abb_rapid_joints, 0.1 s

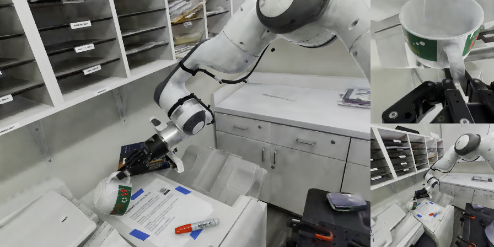R joints -44 48 32 -104 73 131 -134, 703 -2 157, 51 79 -33, -80 58 15, 18. Camera 174 400 622, 49 -75 -46, -87 -48 -13
MoveAbsJ [-44.4,47.6,32.1,-103.6,73.5,131.3,-133.5], vmax, fine, tool0;
g_MoveTo 17.9;

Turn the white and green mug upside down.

MoveAbsJ [-45.8,53.1,32.4,-97.4,72.4,126.5,-143.1], vmax, fine, tool0;
g_MoveTo 0.1;
